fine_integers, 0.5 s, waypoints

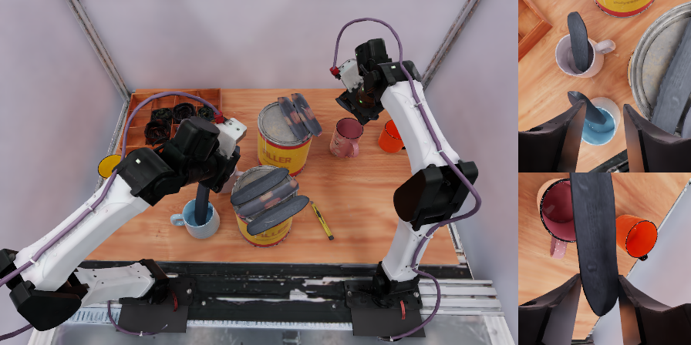R 442 -279 224, 50 -14 -85, 50 -76 42, 36. L 239 120 250, 60 -35 -71, -60 -79 -12, 40. Camera -118 12 854, 51 2 -86, 2 -100 -2
44152,-27904,22426,26150,8903,6466,3641,23857,12048,25005,26221,-9553,11195,4038

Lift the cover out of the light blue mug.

39582,-8901,27080,28260,5615,10428,0,23477,18597,17247,25870,-4658,14282,3910
